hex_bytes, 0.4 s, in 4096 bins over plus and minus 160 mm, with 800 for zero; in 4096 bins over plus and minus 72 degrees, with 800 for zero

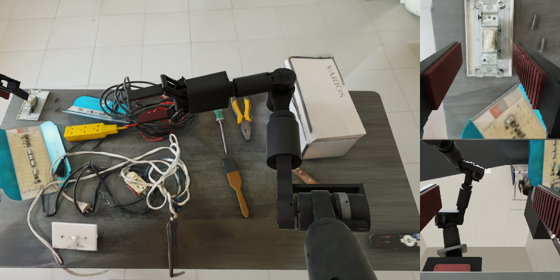R -171 520 341, -97 0 -24, 1 100 0, 84. L -586 676 492, 1 97 24, 100 1 -6, 50. Camera 764, 0 89 45, 100 0 0

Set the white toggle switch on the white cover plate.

8008008008008008000007FF7F4532807802807001
